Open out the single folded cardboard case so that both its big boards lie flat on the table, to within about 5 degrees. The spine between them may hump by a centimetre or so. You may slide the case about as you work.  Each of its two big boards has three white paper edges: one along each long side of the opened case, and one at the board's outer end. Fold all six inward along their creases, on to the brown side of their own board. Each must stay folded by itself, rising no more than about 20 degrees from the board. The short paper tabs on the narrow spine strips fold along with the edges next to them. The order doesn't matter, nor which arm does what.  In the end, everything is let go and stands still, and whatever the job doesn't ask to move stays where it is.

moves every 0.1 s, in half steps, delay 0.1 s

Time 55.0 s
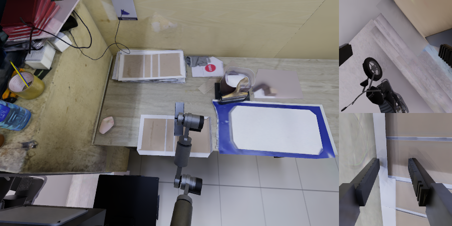C569 R507719325502595531494531405031e507683243 L290639297502595531571521432093e257625269

R500504496484500501500
R502502498486500501500
R502504496480500501500
R500504498478500501500
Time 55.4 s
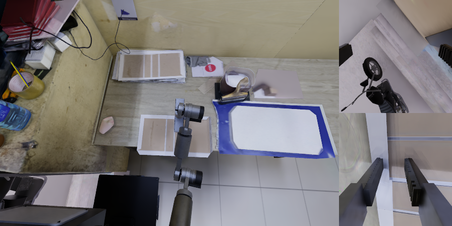C569 R507720324501598518493518402023e507678250 L290639297502595531571521432093e257625269

R500504498478500501500
R500490498486500499500
R500476498
R500484500
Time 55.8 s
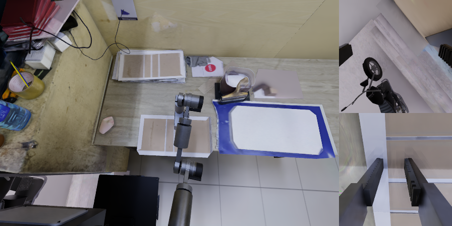C569 R507720323501600503493503400023e506671258 L290639297502595531571521432093e257625269

R500496502
hold
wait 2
R500496496500500500505
R500492494500500500505
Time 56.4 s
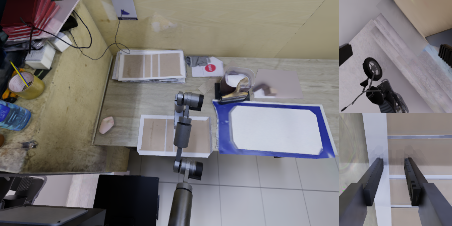C569 R507718323501600503494503400023e506670258 L290639297502595531571521432093e257625269

R500486492502500500516
R499482488502500502514
R497480482500500502521
R497478478500500500515
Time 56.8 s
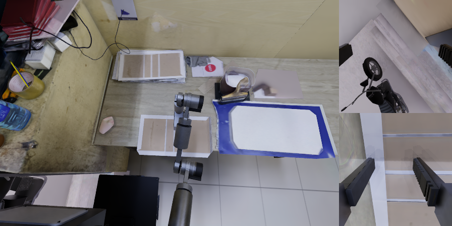C569 R506715321501600504494504400046e506671257 L290639297502595531571521432093e257625269

R491480456502500500521
R488480437504500500514
R485490413504500500508
R482496399
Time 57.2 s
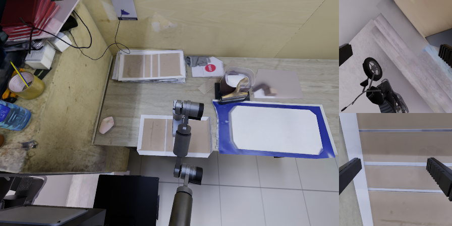C569 R504710310501600506495506400071e506676252 L290639297502595531571521432093e257625269

R480508393504500500500
R482512397
R485520415
R488528433502500502500
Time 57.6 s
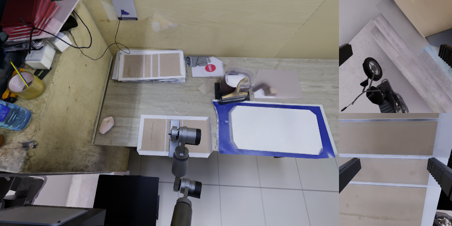C569 R501711291501600509495509401072e506685239 L290639297502595531571521432093e257625269

R493522456e487524451
R497516474e486514471
R497508490
hold
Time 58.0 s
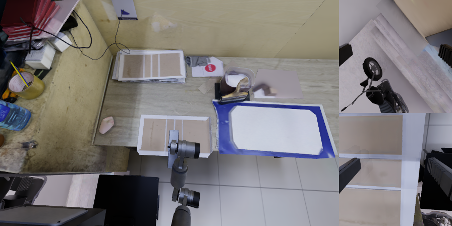C569 R499716280500600509494509401072e504691229 L290639297502595531571521432093e257625269

hold
hold
R500504500
R500508502
R502508502
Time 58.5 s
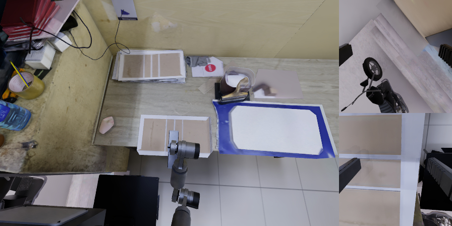C569 R499716280500600510494510401072e504691228 L290639297502595531571521432093e257625269

R502508500500502498500
R500506500
R500506502
R502506502
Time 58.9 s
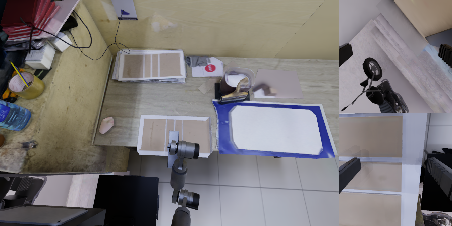C569 R499718280501600510494510401072e504691227 L290639297502595531571521432093e257625269

R502506500
R500506500
R500506502
R500506502
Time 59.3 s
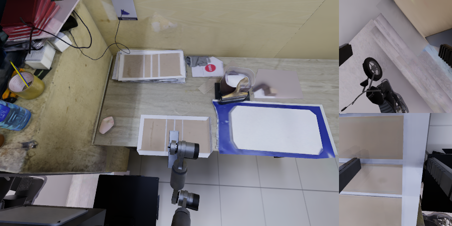C569 R499719281501600510494510401072e504692226 L290639297502595531571521432093e257625269

R500506500
hold
R500502500
R502504500
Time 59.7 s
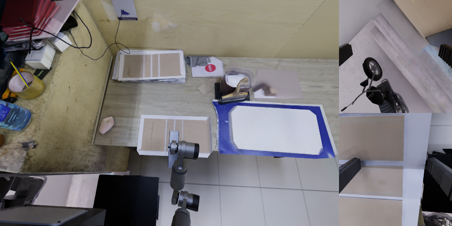C569 R500720281501600510494510401072e504692226 L290639297502595531571521432093e257625269

R500506500
R500506500
hold
hold
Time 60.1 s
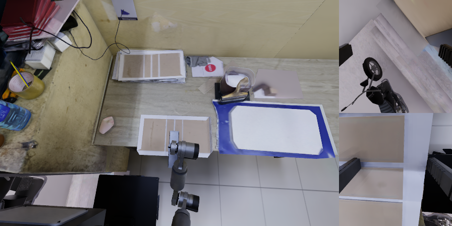C569 R500721281501600510494510401072e504692225 L290639297502595531571521432093e257625269

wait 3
R500506500504500500500
R498510500510500499500
R498508502508500500491
R500504504504500500491
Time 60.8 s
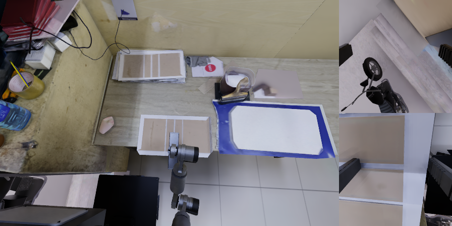C569 R500722281502599514493514401070e503693222 L290639297502595531571521432093e257625269

R496498504496500500493
R500494502488500501494
R500496502484500501493
R500496504484500501494
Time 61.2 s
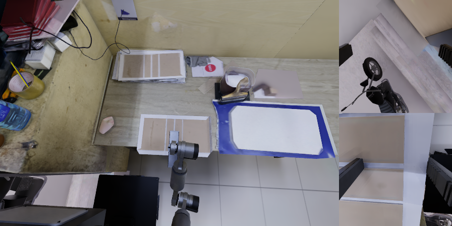C569 R500721282501600509493509401065e504692226 L290639297502595531571521432093e257625269

R500496504486500501493
R500496504486500501493
R500496504484500501490
R500496504484500501490
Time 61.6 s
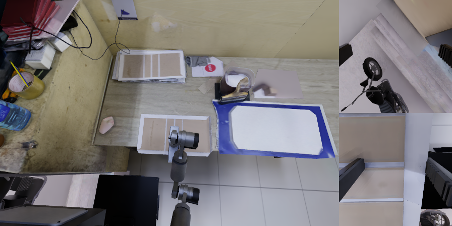C569 R500720282500600497493497400062e504689233 L290639297502595531571521432093e257625269

R502498502492500500492
R500500502498500500494
R498500500
hold
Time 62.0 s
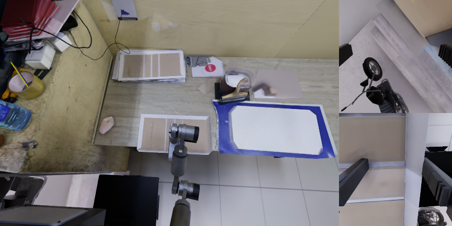C569 R500720282500600492493492401055e504687237 L290639297502595531571521432093e257625269

hold
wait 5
R502502498506498500506
R502504498510498499506
R500504498512498499500
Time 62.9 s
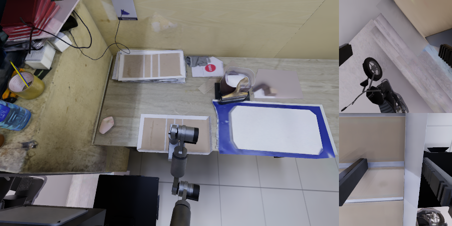C569 R500720282500600494494495400058e504688235 L290639297502595531571521432093e257625269

R500506496512498499500
R502506496510498499500
hold
hold
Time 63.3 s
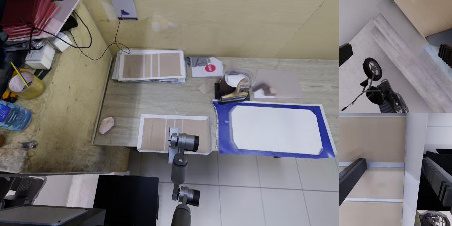C569 R500721282501600503495503400059e504690230 L290639297502595531571521432093e257625269

hold
hold
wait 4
R499492490504500500515
R499486480508500500515
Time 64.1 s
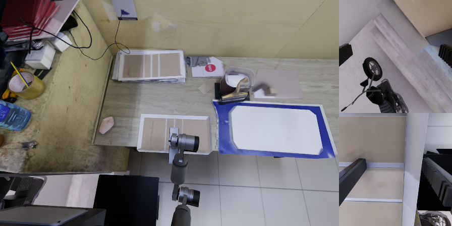C569 R500720282501600504495504400064e504690230 L290639297502595531571521432093e257625269

R499484478508500500522
R499484478508500500516
R499492488504500500507
hold
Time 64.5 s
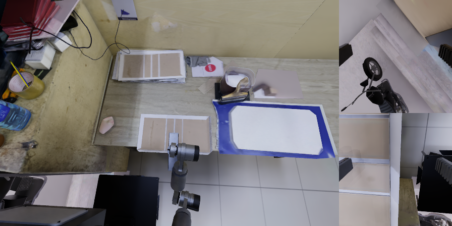C569 R499718277501600509496509400090e505692226 L290639297502595531571521432093e257625269

hold
hold
R500498504e506498504
R501492514504498498500e522496507
R499488526510496497500e541492510
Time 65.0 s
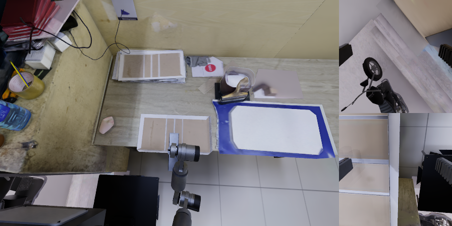C569 R500717278501600509496509401090e507691226 L290639297502595531571521432093e257625269

R498488530512494497500e557486513
R497490524508494498500e569480514
R495494514504496498500e575474516
R498500502e579470511
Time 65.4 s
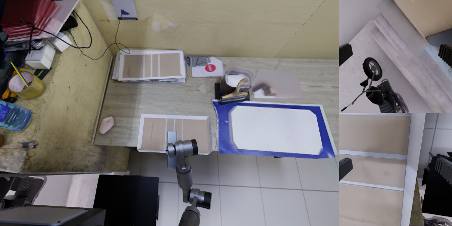C569 R499715283503599516499516401090e519688228 L290639297502595531571521432093e257625269

R503504488496500502500e576468506
R507510478492502502500e572466502
R508512473490504503500e560468501
R509510475490504503500e544476499
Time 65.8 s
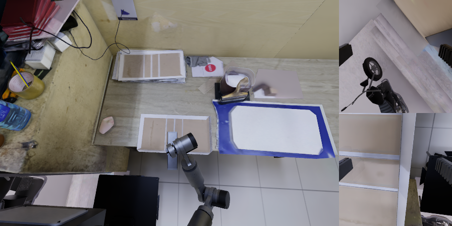C569 R499716280501599512498512401090e533682230 L290639297502595531571521432093e257625269

R505504484494504500500e526484501
R502500494e510494501
hold
hold
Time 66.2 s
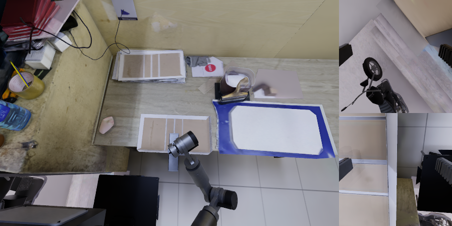C569 R500717277501600508495509400090e539679230 L290639297502595531571521432093e257625269

hold
hold
R499506510496500500490
R499512520494502502490
R497510520496502502495
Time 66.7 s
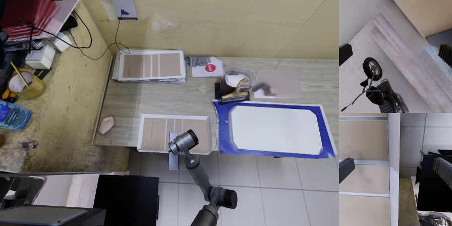C569 R500718278501600507495507400083e538678231 L290639297502595531571521432093e257625269

R499508514496500500489
R499510512496500500490
R500510508496500500491
R500508506496500500494
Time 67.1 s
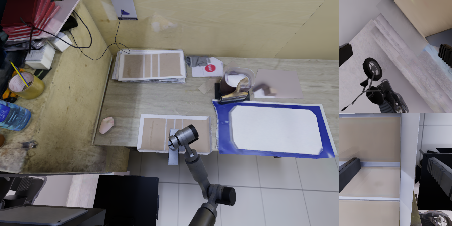C569 R500720281500600503494503400071e537678233 L290639297502595531571521432093e257625269

R500506506498500500493
R500506504500500500495
R500502506498500500491
R500500506494500500493
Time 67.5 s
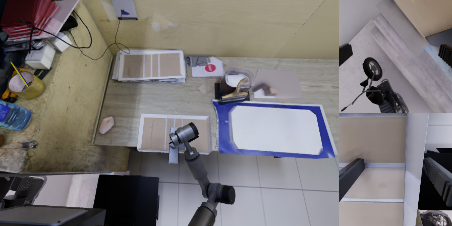C569 R500721282500600503494503400063e537678234 L290639297502595531571521432093e257625269

R500498504486500501500
R500496504480498501500
R500496504478498501500
R500496504480500499500
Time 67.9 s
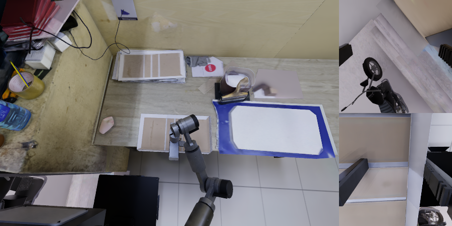C569 R500720284499600491494491401056e534675240 L290639297502595531571521432093e257625269

R498496506480500499493
R498498506480500501493
R500498506482500501492
R500498506484500501500
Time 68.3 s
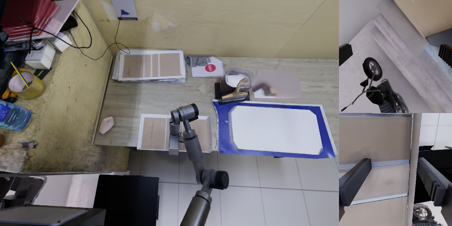C569 R500719285498597476494476403047e530672248 L290639297502595531571521432093e257625269

R500500506486500501492
R500502506488498501493
R500502508496498500489
R500504508504500500492
